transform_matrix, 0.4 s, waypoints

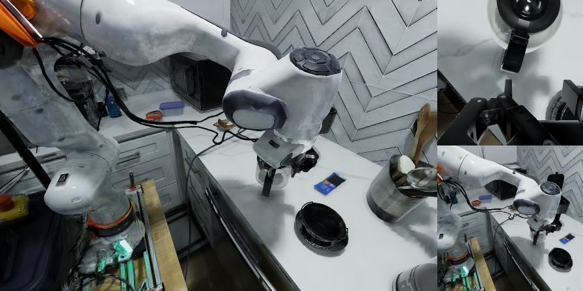R 479 -226 151, 27 24 -93, 79 -61 7, 59. Camera 151 -486 519, 36 73 -57, 89 -46 -2
matrix: 0.554 0.789 0.266 0.479 0.754 -0.611 0.243 -0.226 0.354 0.066 -0.933 0.151; gripper: 0.059

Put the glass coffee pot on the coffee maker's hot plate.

matrix: 0.712 0.616 0.336 0.462 0.559 -0.787 0.260 -0.201 0.424 0.002 -0.905 0.154
